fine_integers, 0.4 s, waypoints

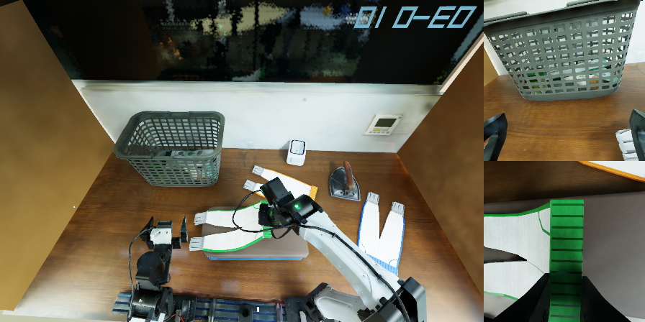R 251 -94 185, 35 21 -91, -2 -97 -24, 27. L 244 254 179, 99 9 -6, 8 -99 -15, 106. Camera -63 -19 862, 65 2 -76, 1 -100 -2
25063,-9402,18471,-28619,923,-5198,2708,24375,25400,17867,-21748,656,-20392,10580

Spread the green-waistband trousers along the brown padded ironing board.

25617,-14877,13977,-30123,232,-5959,0,24376,25399,17868,-21747,656,-20394,10580
